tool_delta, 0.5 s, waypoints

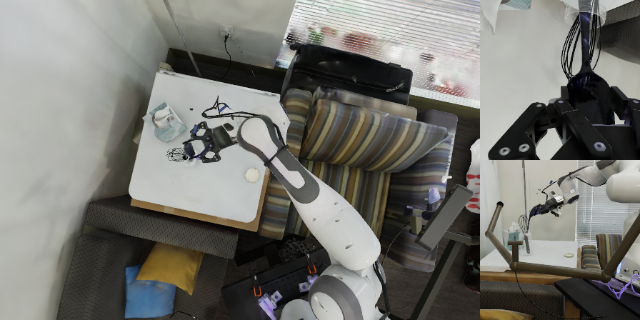R -175 779 80, -89 36 -29, 36 15 -92, 52. Camera 1056, 0 100 6, 100 0 0

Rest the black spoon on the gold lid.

R421496431500500500460
